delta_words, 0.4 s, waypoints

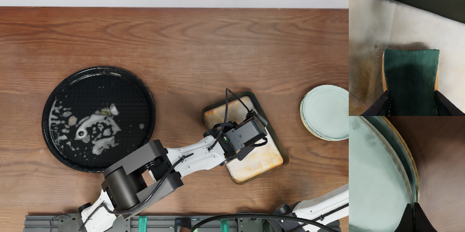R 574 856 243, -22 95 22, 66 31 -69, 2. L 217 872 229, 41 83 37, 67 -1 -74, 38. Camera 906, 1 95 32, 100 -1 0

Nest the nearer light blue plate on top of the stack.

R away 1 tipaway 0 close 2 L left 1 down 1 tipaway 0 close 38
